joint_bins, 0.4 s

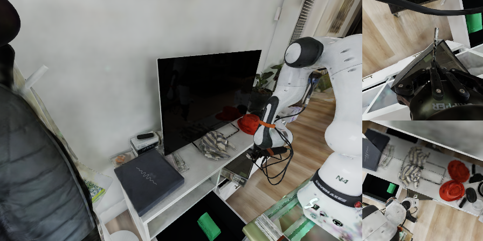R joints -21 42 0 -149 -3 194 -3, 343 -130 502, 1 0 -100, 25 97 0, 4. Camera -28 632 1222, 75 -41 -52, -47 -88 2

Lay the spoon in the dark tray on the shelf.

129 137 128 132 129 133 128 1
